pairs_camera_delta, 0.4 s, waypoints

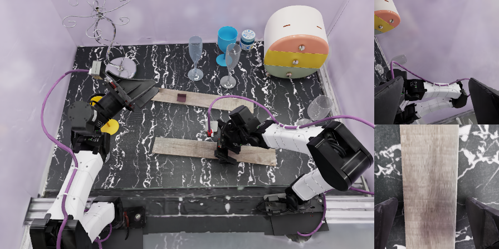R 128 95 1017, -63 30 72, 12 -87 48, 90. L -95 -103 723, 73 -68 7, 0 -9 -100, 89. Camera 962, -3 -47 -88

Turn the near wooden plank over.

R: position x=-2 y=+1 z=+2 rotation rx=+0.4 ry=-0.1 rz=-0.1 grip=+1 | L: position x=+1 y=+1 z=+1 rotation rx=+0.0 ry=-0.1 rz=+0.3 grip=+1
